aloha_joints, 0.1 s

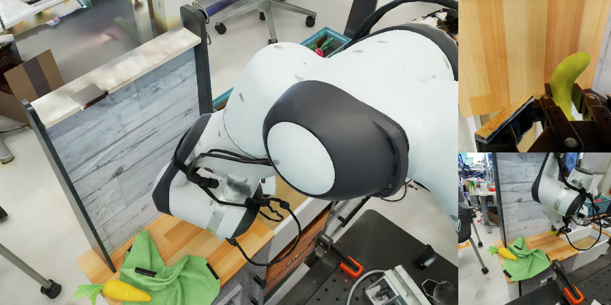R joints 1 53 3 -112 63 190 25, 609 -65 70, 34 -9 -94, 94 8 33, 27. Camera 182 290 910, 48 -43 -76, -67 -74 0
[0.011, 0.927, 0.059, -1.946, 1.099, 3.315, 0.428, 0.32]

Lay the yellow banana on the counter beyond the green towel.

[0.192, 0.990, -0.109, -1.839, 1.106, 3.198, 0.574, 0.00]
